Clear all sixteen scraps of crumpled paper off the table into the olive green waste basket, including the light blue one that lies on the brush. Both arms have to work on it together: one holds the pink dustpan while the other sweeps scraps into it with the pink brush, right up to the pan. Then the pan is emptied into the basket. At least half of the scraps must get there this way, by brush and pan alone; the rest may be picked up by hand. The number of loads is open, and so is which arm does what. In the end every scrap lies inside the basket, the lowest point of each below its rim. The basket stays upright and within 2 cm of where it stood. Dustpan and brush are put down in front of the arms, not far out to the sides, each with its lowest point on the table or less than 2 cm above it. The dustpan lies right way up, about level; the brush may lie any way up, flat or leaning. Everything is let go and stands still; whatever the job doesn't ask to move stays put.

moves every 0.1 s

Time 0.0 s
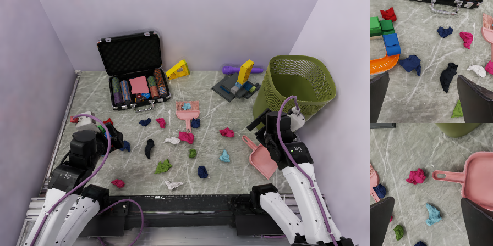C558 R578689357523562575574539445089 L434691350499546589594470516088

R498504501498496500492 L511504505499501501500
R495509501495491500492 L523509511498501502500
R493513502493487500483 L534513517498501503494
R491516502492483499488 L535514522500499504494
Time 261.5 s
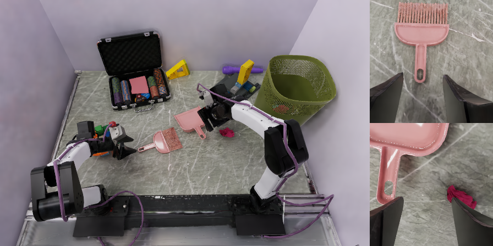C558 R537722382476590537582498557065 L452719355587534536539499408052

R525504493494464498506
R526506494493464498509
R524507495494466499506
R515502497495473501500
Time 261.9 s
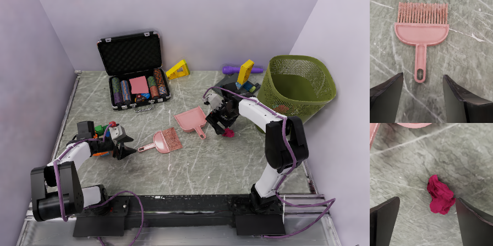C558 R548726382473593523561498580075 L452719355587534536539499408052

R511498497496475502505
R508496497497478502505
R508496498497480502500
R508497497497483502500
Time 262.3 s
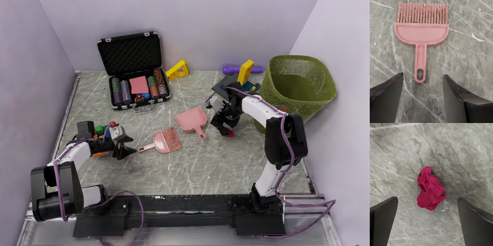C558 R553728382472595516545498589079 L452719355587534536539499408052

R504496496497487503500
R502495496497488504500
R501494497497489504500
R502495497496490504500
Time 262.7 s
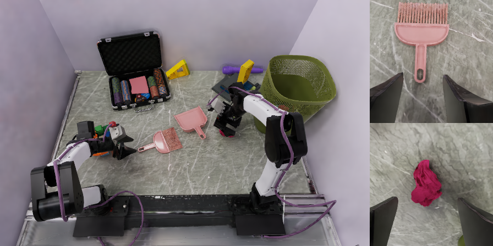C558 R555728382472595513537498593079 L452719355587534536539499408052

R503496498496490504500
R503496496496491504500
R500494496497493504500
R497493495497495505500
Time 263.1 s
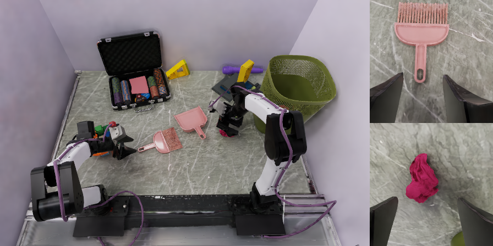C558 R558729382473596510530499596079 L452719355587534536539499408052

R495492496497497505500
R494492496497498506500
R494492496497498506500
R494492496497499506500
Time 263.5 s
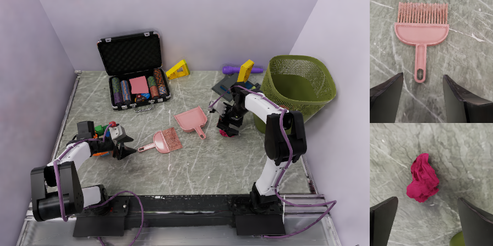C558 R557729382471595509528499596079 L452719355587534536539499408052

R495493497498499505500
R496496497498499504500
R497498497
R499499498
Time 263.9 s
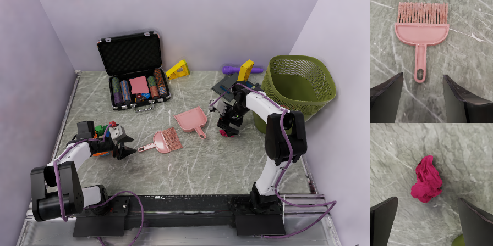C558 R556728381467594506527503596079 L452719355587534536539499408052

hold
hold
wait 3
R498507503
R495515504502501499500
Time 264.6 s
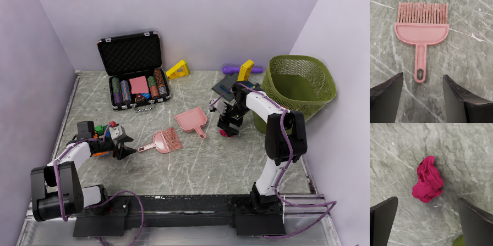C558 R556728381467594506527503596079 L452719355587534536539499408052

R495520504
R495525502
R497526498
R498525496
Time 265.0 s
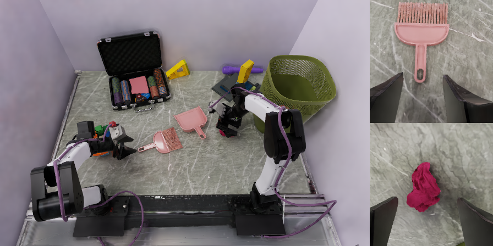C558 R556732382467594508527501596079 L452719355587534536539499408052

R498523496499501499500
R499521496
R498517497499501499460
R499513496499501499460
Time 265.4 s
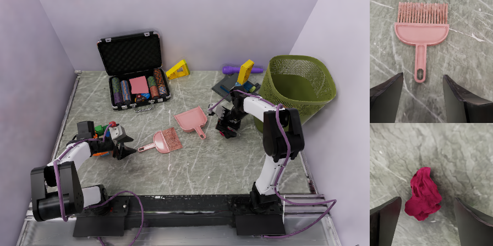C558 R556736382467594508527502596070 L452719355587534536539499408052

R499510496499501499460
R499509496499501499460
R499509495498501498463
R499509494498501498478
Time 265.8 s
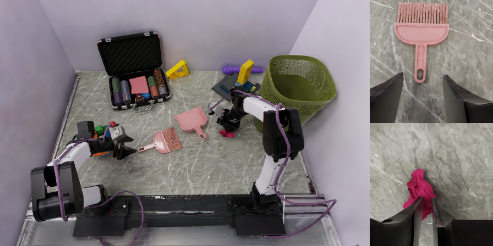C558 R555736384466594510527500596014 L452719355587534536539499408052

R500509491497501498487
R501509490496501498488
R501509490496501498488
R501509490496500498488
R501509490496500498490
R501509490496500498490
R502493490496500498490
R504478489496501498490
R505463489496500498490
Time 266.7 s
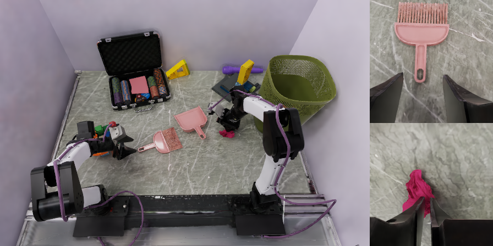C558 R555735383466594509527501596005 L452719355587534536539499408052

R506449490497500498492
R506455494
R504463500
R500500500500500500500
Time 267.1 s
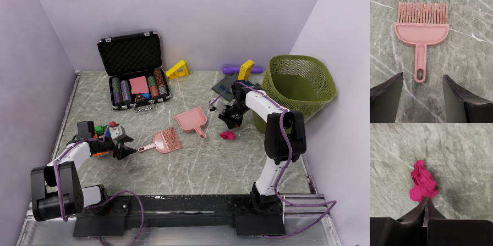C558 R556727381467594505527505596000 L452719355587534536539499408052

R500500500
hold
R500497503
R500495503
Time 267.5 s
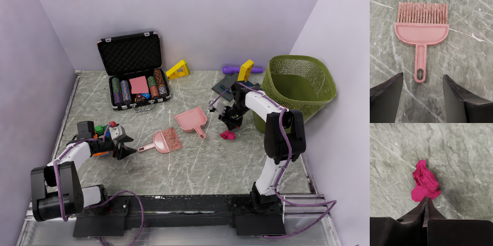C558 R556728380467594503527506596000 L452719355587534536539499408052

R500495503
R499495503
R500495503
R500495503
R499495503
R500496503
R500497502
hold
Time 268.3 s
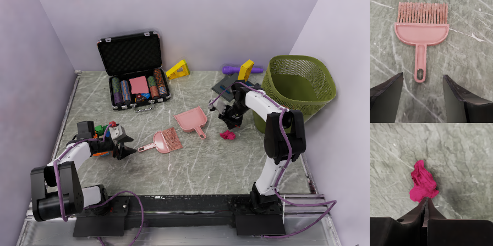C558 R556727381467594504527505596000 L452719355587534536539499408052

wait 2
R500499500501500500540
R500499500501500500540
R500499500501500500540
R500499500501500500540
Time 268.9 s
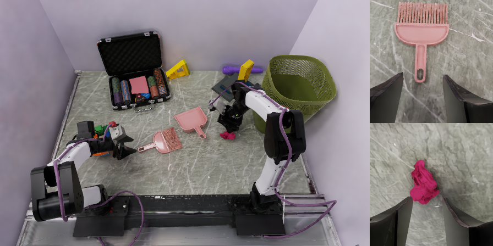C558 R556727381467594504527505596041 L452719355587534536539499408052

R500499500501500500538
R500499500501500500526
hold
hold
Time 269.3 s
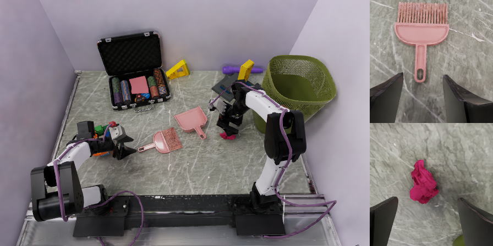C558 R556726381467594505527505596079 L452719355587534536539499408052

hold
R500502500
R502505499
R503508499501500500500
R504510499502501500500
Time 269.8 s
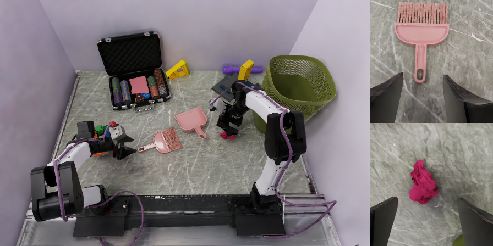C558 R556727381467594505527504596079 L452719355587534536539499408052

R505511499
R505509502503501500500
R505509503504501499500
R506509503504501499500
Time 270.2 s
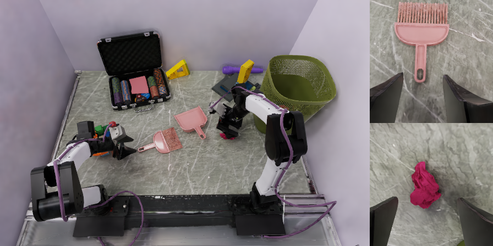C558 R556730380467594506527503596079 L452719355587534536539499408052

R506508502503501499500
R506507503
R505508503
R506510502
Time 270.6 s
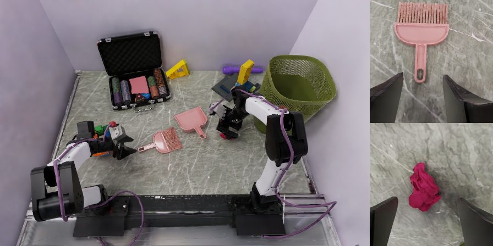C558 R556732380467594508527501596079 L452719355587534536539499408052

R506511502
R506512502
R506513502
R506515501
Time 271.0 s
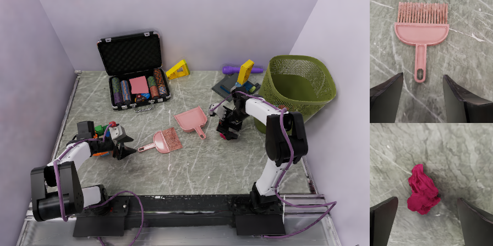C558 R556733380467594510527500596079 L452719355587534536539499408052

R506516500
R506517500
R506517500
R506518499
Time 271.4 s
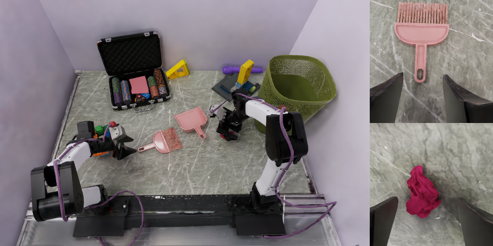C558 R557736380466594511528499596079 L452719355587534536539499408052

R506519499
R506521498
R506522498498500498500
R506523498497500498500
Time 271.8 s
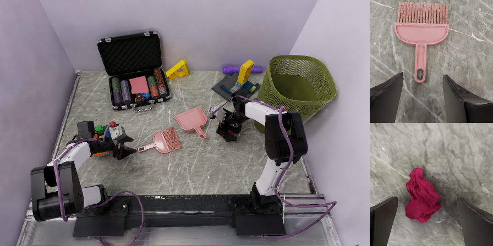C558 R557738380466594511528498596079 L452719355587534536539499408052

R506522498497500498500
R505522499497500499500
R505522498497500499500
R505520498
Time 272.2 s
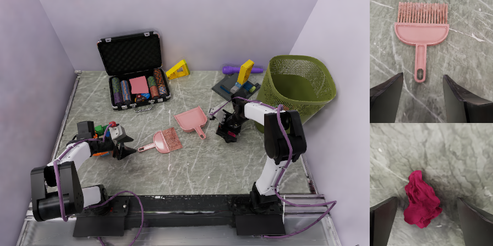C558 R557740380467594511528499596079 L452719355587534536539499408052

R500500500500500500500
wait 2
R502501500
R502501500500500500460
R502501500500500500460
R501501500500500500460
